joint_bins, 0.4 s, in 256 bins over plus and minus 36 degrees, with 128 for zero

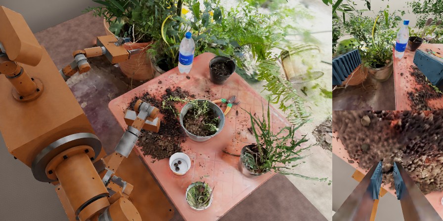R joints 109 -119 -110 -73 -15 95 -13, 313 58 65, 8 11 -99, 64 -77 -3, 17. L joints -70 -88 105 -138 22 50 -16, 473 399 282, 94 2 -34, 2 -100 -1, 88. Camera 67 -482 1189, 30 43 -85, 82 -57 0

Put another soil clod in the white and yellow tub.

130 141 164 96 118 156 80 30 128 128 128 128 128 128 128 255
